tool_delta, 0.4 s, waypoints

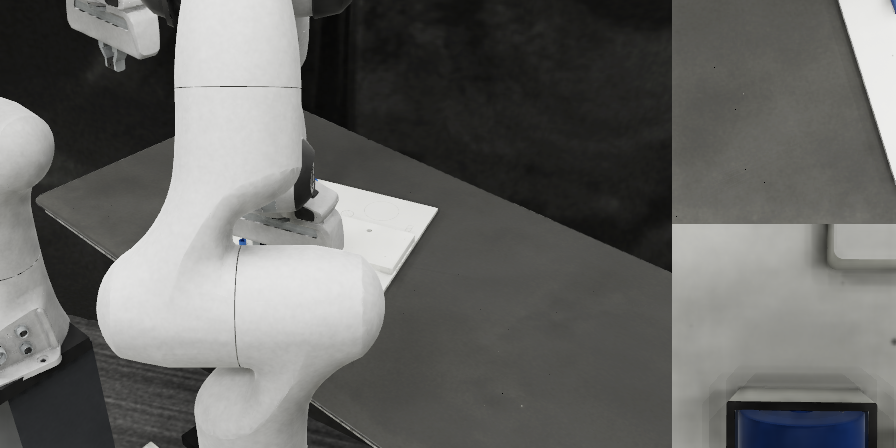R -87 806 1072, 0 100 0, 91 0 -42, 43. L -356 550 1263, -4 100 -3, 73 1 -68, 0. Camera 840, 0 57 82, 100 0 0

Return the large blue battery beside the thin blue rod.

R499501500501500500457 L500500500
